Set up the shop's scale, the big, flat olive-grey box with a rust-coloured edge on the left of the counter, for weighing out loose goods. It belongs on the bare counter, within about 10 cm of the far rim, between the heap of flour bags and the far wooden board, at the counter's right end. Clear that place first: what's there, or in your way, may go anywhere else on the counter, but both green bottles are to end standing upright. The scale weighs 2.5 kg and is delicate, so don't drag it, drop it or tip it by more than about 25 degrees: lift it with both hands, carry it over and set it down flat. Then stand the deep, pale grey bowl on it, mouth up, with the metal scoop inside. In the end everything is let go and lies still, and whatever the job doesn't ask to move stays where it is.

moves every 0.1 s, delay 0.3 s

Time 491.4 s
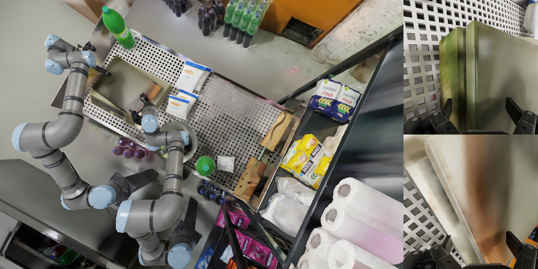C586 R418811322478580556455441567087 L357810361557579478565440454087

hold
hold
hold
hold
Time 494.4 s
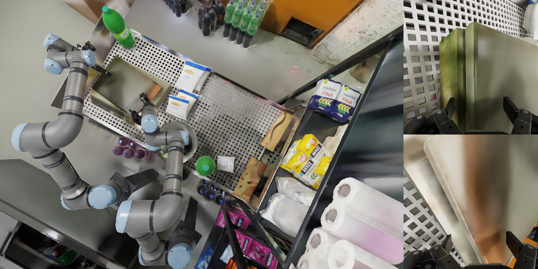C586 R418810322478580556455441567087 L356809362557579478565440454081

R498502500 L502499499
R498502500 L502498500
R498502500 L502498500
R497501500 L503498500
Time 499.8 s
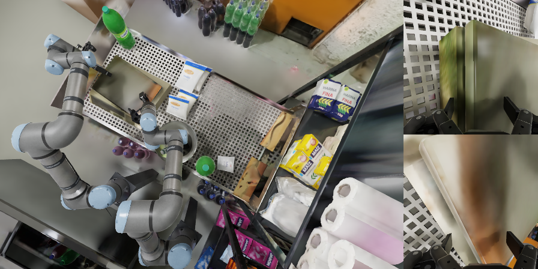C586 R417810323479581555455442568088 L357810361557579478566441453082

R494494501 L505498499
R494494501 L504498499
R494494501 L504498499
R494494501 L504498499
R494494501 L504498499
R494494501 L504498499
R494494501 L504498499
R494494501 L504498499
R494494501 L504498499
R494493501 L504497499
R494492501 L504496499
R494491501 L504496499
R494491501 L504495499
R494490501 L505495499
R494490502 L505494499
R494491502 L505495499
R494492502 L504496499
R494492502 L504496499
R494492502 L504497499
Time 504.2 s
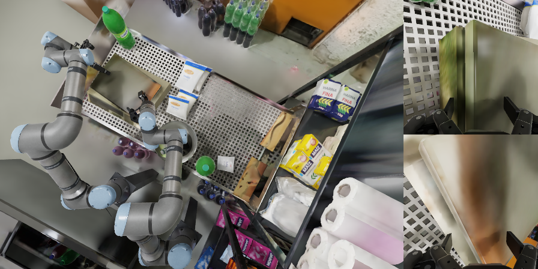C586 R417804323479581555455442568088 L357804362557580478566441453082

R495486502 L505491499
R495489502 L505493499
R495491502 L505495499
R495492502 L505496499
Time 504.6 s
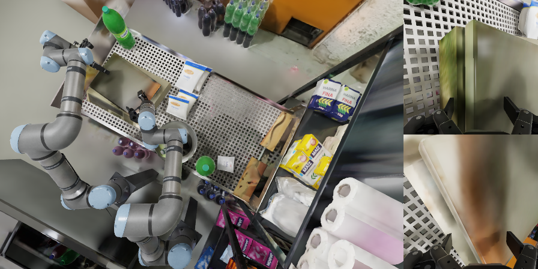C586 R417802323479581555455442568088 L357802362557580478566441453082

R495492502 L505497499
R495492502 L505497499
R495493502 L505497499
R495493502 L505498499
R495493502 L505498499
R495493502 L505498499
R495493502 L505498499
R495493502 L505498499
R494493502 L504498499
R494492502 L504497499
R494491502 L504496499
R495489502 L505494499
R495488502 L505492499
R495486502 L505491499
R495485502 L505489499
R495484502 L505488499
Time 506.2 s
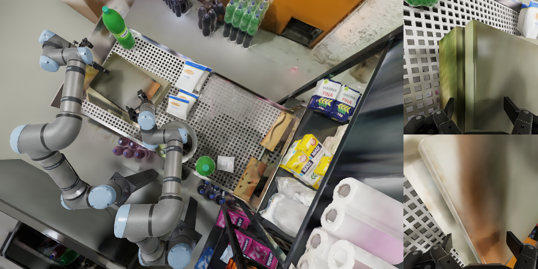C586 R418801323479581555455442568088 L357801362557580478566441453082

R495483503 L505487500
R495482503 L505486500
R495481503 L505486500
R495481503 L505485500
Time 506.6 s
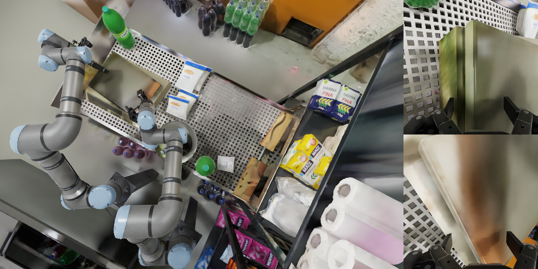C586 R418799323479581555455442568088 L357799362557580478566441453082

R495481503 L505485500
R495481503 L505485500
R495481502 L505485500
R495481502 L505485499
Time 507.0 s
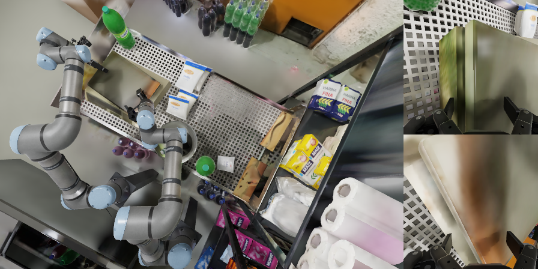C586 R418797324479581555455442568088 L357797362557580478566441453082

R495481502 L505485499
R495481503 L505485499
R495481503 L505485500
R495481503 L505486500
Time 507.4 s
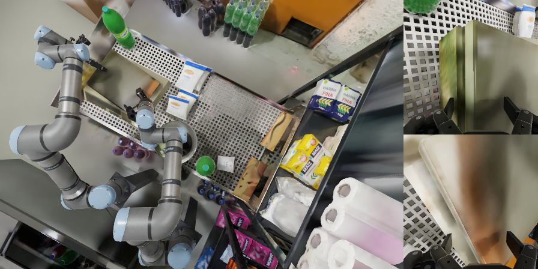C586 R418794324479581555455442568088 L357794362557580478566441453082

R495481503 L505486500
R495481503 L505485500
R495481503 L505485500
R495481503 L505485500
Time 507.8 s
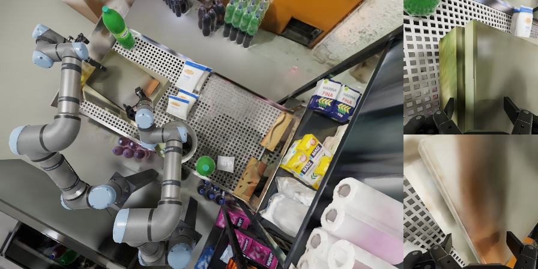C586 R418791324479581555455442568088 L357791362557580478566441453082

R495481502 L505485499
R495481502 L505485499
R495481502 L505485499
R495481502 L505485499
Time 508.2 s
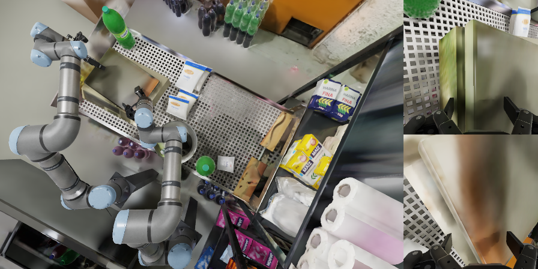C586 R418788324479581555455442568088 L357788363557580478566441453082

R496481503 L505485500
R496482503 L505485500
R495482503 L505485500
R495482503 L505485500
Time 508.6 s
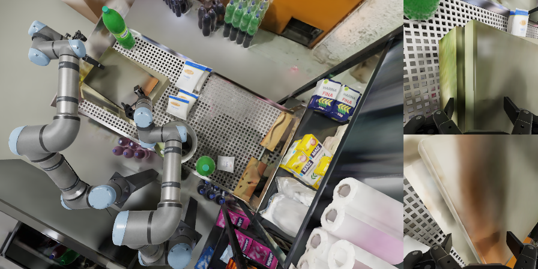C586 R418785324479581555455442568088 L357785363557580478566441454082

R495482502 L505485500
R495482502 L505485499
R495482502 L505486499
R495483502 L505487499
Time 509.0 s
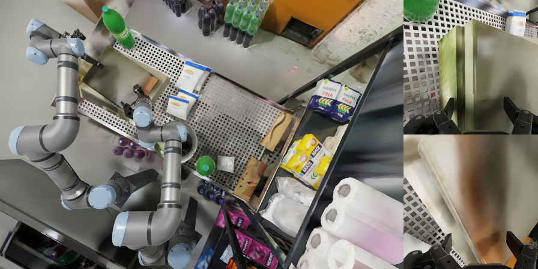C586 R418783325479581555455442568088 L357782363557580478566441453082

R495484502 L505488499
R495486502 L505489499
R495487502 L505490499
R495489502 L505492499
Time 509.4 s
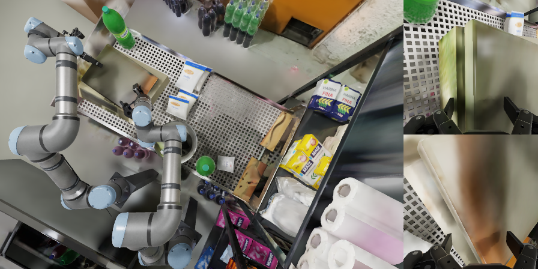C586 R418780325479581555455442568088 L357780363557580478566441454082

R495491501 L505494499
R495492501 L505495499
R495493501 L505496499
R495493501 L505496499
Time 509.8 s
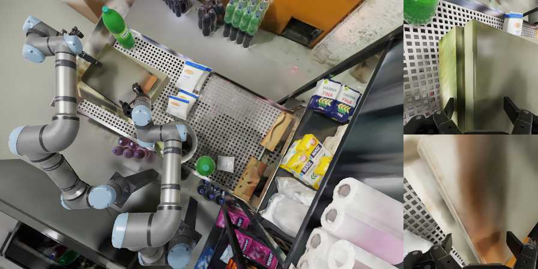C586 R418779325479581555455442568088 L357778363557580478566441454082

R495493501 L505496499
R495493501 L505497499
R495493501 L505497499
R495493501 L505497499
R495493501 L505497499
R495494501 L505497499
R494494501 L505497499
R494494501 L505497499
R495493501 L506497499
R496492501 L507496499
R497492501 L508495499
R499491501 L509494499
R500490500 L511493499
R502489500 L512493498
R503488500 L513491498
R504488500 L514490498
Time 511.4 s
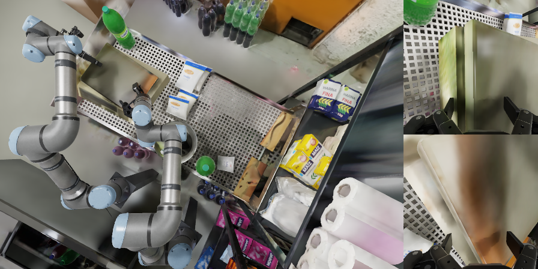C586 R419778325479581555455442568088 L358778363556580478566441453082

R504488500 L515491498
R505488499 L515491498
R505488499 L515491497
R505488499 L515490497
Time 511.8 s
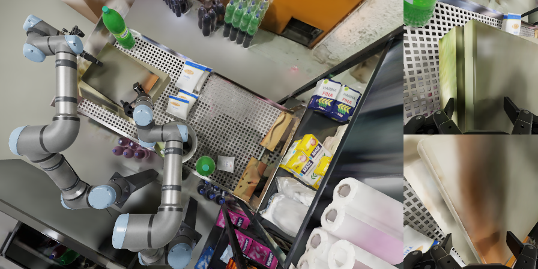C586 R421776325479581555455442568088 L360776363556580478566441453082

R505489499 L515490497
R505489499 L515490498
R505489499 L515490498
R505489499 L516490498
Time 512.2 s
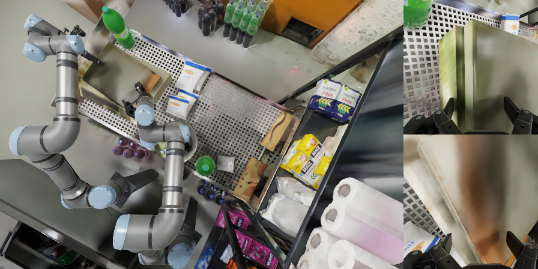C586 R423774325479581555455442568088 L362775363556580478566441454082

R505489499 L515490498
R505489499 L515490498
R505489499 L515490498
R505489499 L515490498
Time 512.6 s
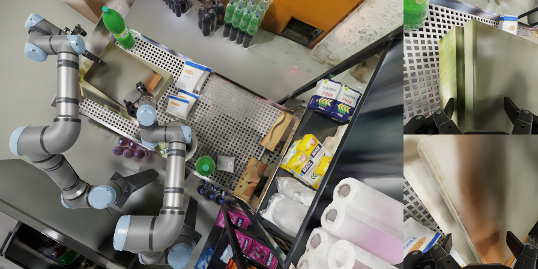C586 R425773325479581555455442568088 L364773362556580478566441454082

R505489499 L515490498
R505489499 L515490497
R505489499 L515490497
R505489499 L515490497
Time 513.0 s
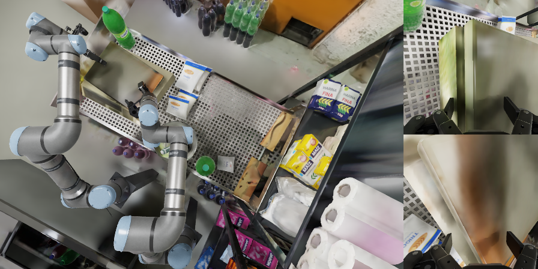C586 R428771325479581555455442568088 L367772362556580478566441453082

R505489500 L515490498
R505489500 L515490498
R505489500 L515490498
R505488500 L515490498
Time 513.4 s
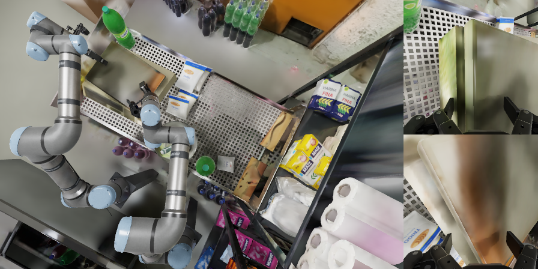C586 R430770324479581555455442568088 L369770362556580478566441454082

R505488500 L515490498
R505488500 L515490498
R505487500 L515490498
R505487500 L515490498
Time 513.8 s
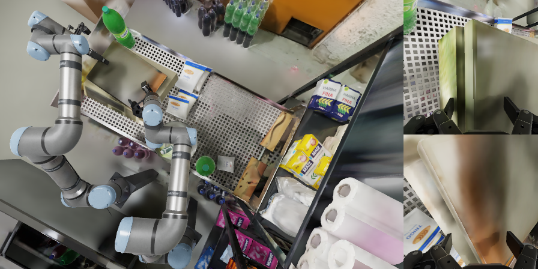C586 R432769324479581555455442568088 L371768362556580478566441454082

R505487500 L515490498
R504488500 L514490498
R503489500 L513491498
R502489500 L512491498
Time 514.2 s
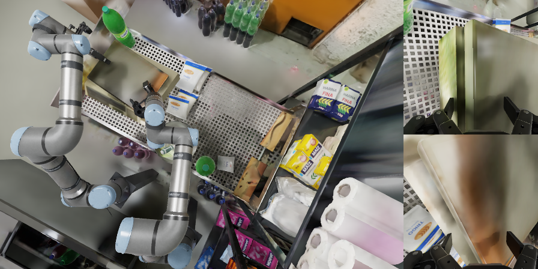C586 R434767324479581555455442568088 L373767362556580478566441454082

R501490500 L511492498
R500491500 L510492498
R499492500 L509494498
R497493501 L507495499
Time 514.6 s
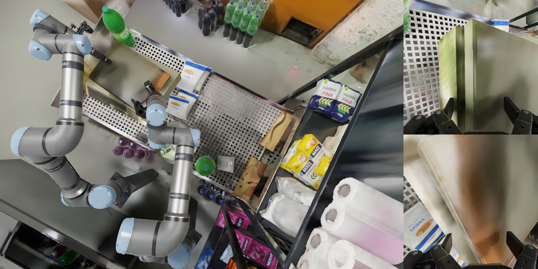C586 R437766324479581555455442568088 L376766361556580478566441454082

R496493501 L506495499
R496494501 L506496499
R495494501 L505496499
R495494501 L505496499
